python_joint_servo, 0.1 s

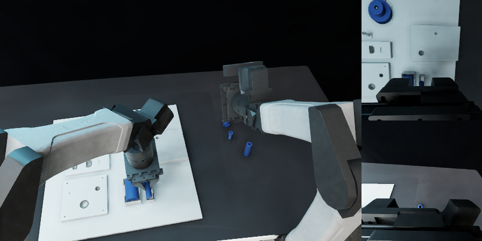R joints 3 93 49 8 3 0, 424 -232 80, 81 0 -59, 2 -100 2, 44. L joints -41 102 69 -45 -8 -43, 245 27 50, 25 -2 -97, 5 -100 3, 12. Camera -115 0 707, 64 -10 -76, -15 -99 0
right.servo_j([0.059, 1.631, 0.863, 0.134, 0.046, 0.008])
right.gripper.move(0.044)
left.servo_j([-0.721, 1.778, 1.199, -0.790, -0.145, -0.758])
left.gripper.move(0.012)

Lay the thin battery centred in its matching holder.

right.servo_j([0.053, 1.578, 0.837, 0.099, 0.002, 0.001])
right.gripper.move(0.043)
left.servo_j([-0.730, 1.805, 1.221, -0.770, -0.162, -0.754])
left.gripper.move(0.000)
